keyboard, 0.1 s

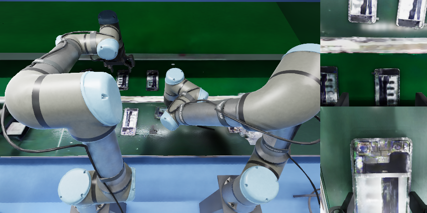R 61 910 543, 1 100 0, -10 0 -99, 76. L -197 757 707, 0 100 0, -100 0 -1, 88. Camera 928, 1 84 54, 100 -1 0

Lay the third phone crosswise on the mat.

R> a2 f1 s6 q1 x40
